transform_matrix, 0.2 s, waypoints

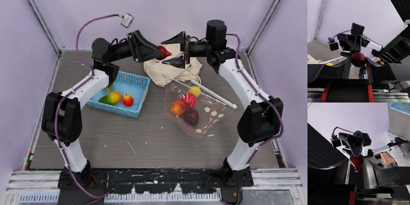R 361 -33 394, 10 99 -11, -51 -5 -86, 64. L 358 -12 404, 8 -96 27, -81 10 58, 49. Camera -181 16 943, 52 -1 -86, -1 -100 0
right matrix: 0.858 -0.505 0.096 0.361 -0.138 -0.047 0.989 -0.033 -0.495 -0.862 -0.109 0.394; gripper: 0.064
left matrix: 0.588 -0.805 0.079 0.358 0.265 0.100 -0.959 -0.012 0.764 0.585 0.272 0.404; gripper: 0.049

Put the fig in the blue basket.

right matrix: 0.860 -0.503 0.089 0.358 -0.132 -0.050 0.990 -0.046 -0.494 -0.863 -0.110 0.399; gripper: 0.065
left matrix: 0.584 -0.808 0.075 0.357 0.271 0.106 -0.957 -0.011 0.765 0.579 0.281 0.406; gripper: 0.027
